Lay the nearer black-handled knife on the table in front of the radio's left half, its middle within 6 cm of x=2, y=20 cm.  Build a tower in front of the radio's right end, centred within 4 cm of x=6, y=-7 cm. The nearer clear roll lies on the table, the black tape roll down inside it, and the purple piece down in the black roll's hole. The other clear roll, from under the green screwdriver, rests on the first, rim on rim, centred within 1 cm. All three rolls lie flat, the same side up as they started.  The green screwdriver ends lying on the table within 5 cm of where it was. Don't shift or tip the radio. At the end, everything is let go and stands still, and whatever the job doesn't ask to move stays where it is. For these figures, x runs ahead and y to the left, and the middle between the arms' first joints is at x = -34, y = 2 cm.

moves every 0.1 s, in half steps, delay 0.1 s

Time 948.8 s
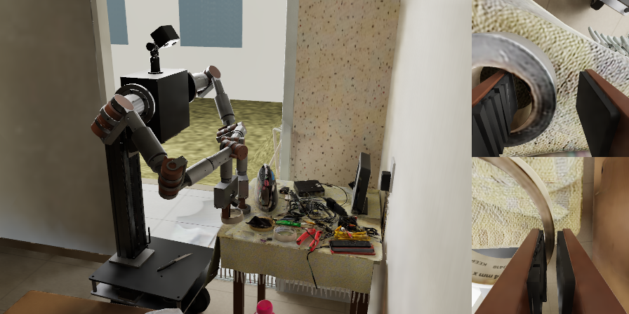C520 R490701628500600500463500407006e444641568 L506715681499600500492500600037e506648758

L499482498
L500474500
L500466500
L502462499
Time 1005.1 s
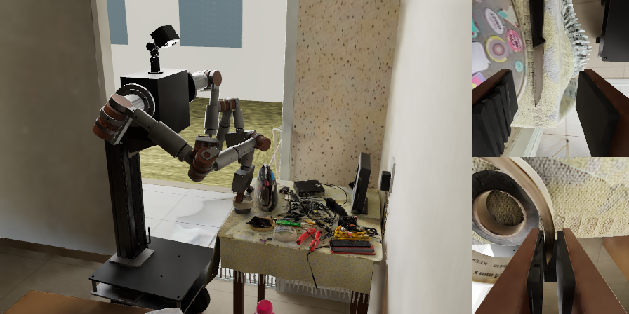C520 R503701664484599502464496407006e465642605 L511684736513598485408518534036e476678780

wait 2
R499502503
R497504503
R496506501
R496504501
R496504501
R499504503
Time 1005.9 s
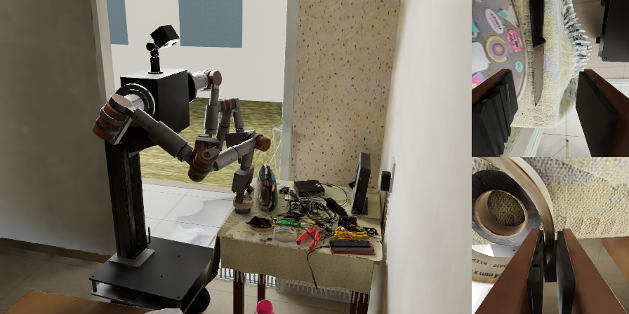C520 R503702665484599502465496407006e465642605 L511684736513598485408518534036e476678780

R499504503
hold
R498504501
R498504501
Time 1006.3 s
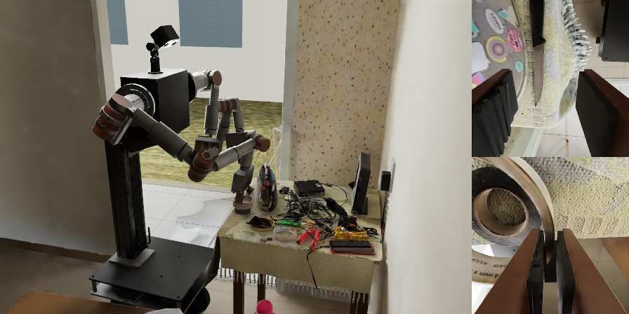C520 R503702665484599502465496406006e465642606 L511684736513598485408518534036e476678780

R500504500
R500504500
R498506501
R500506500
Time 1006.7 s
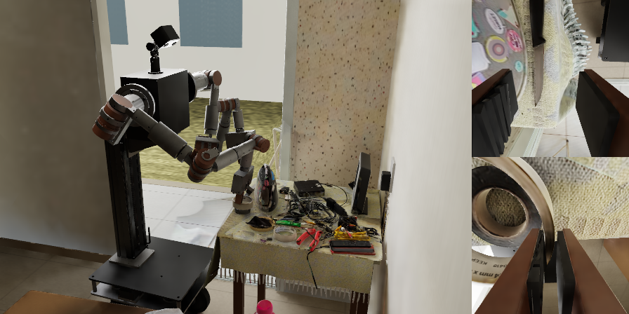C520 R503703665484599502465496407006e465643606 L511684736513598485408518534036e476678780

hold
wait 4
R498502501
R497504499
R499504496
